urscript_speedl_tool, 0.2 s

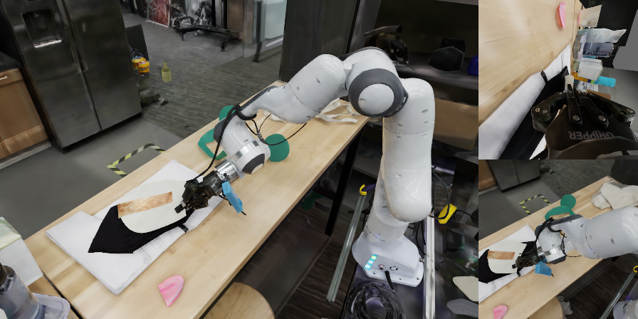R -186 751 674, -79 39 -47, -30 -92 -25, 3. Camera 838, 0 63 78, 100 -1 0

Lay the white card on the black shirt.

speedl(in_tool([-0.004, -0.004, -0.002, 0.00, -0.01, 0.01]), a=5)
rq_move(153)
